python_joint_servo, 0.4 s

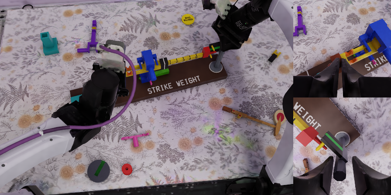R joints 2 113 107 -68 -25 -53, 420 -242 152, 24 42 -87, 86 -51 -1, 34. L joints -46 80 44 15 -28 -10, 342 70 165, 92 -25 -32, -26 -96 0, 3. Camera -47 19 813, 42 -2 -91, -7 -100 -1
right.servo_j([0.042, 1.980, 1.868, -1.180, -0.428, -0.930])
right.gripper.move(0.034)
left.servo_j([-0.798, 1.404, 0.770, 0.258, -0.493, -0.180])
left.gripper.move(0.003)

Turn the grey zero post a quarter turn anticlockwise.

right.servo_j([0.047, 1.952, 1.882, -1.195, -0.431, -0.908])
